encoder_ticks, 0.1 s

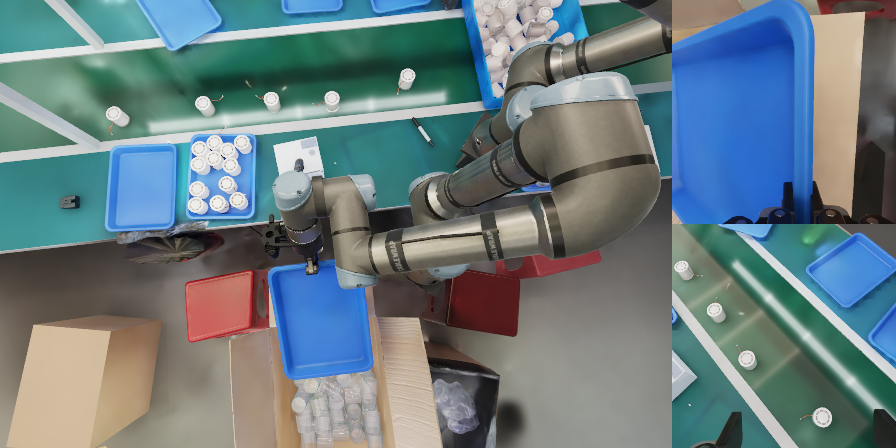R joints -73 -53 -112 -76 81 16, 375 -295 614, 49 -1 -87, -3 -100 -1, 87. L joints -51 -76 -133 -63 116 0, 267 427 338, -30 31 -90, 56 -71 -43, 13. Camera 197 432 1216, 9 -15 -98, -84 -54 0
1221,1443,770,1178,2972,2232,87,1473,1181,536,1330,3364,2046,13

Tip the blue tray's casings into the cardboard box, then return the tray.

1221,1443,770,1178,2972,2232,87,1159,997,668,1150,3501,1652,0
